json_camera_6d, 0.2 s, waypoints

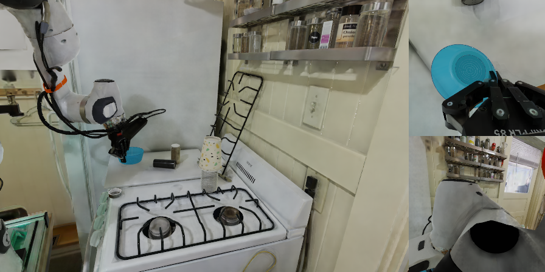R -347 101 959, 2 86 51, -24 50 -83, 3. Camera 496, 5 -94 -33
{"arm": {"position": [-0.347, 0.101, 0.959], "rotation": [0.972, 0.104, -0.212, -0.235, 0.498, -0.835], "gripper": 0.003}}

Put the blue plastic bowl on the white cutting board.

{"arm": {"position": [-0.345, 0.109, 0.965], "rotation": [0.975, 0.099, -0.200, -0.222, 0.516, -0.827], "gripper": 0.000}}
